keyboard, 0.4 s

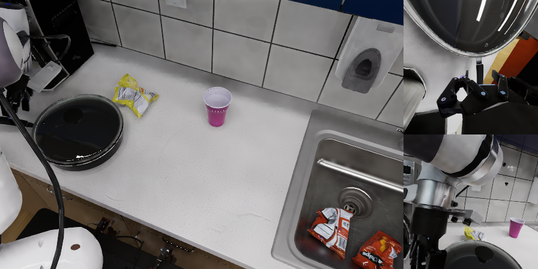R -564 778 657, -24 94 -25, -6 -27 -96, 70. Camera 873, 0 80 60, 100 0 0

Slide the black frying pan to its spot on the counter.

> a3 f14 s4 x16
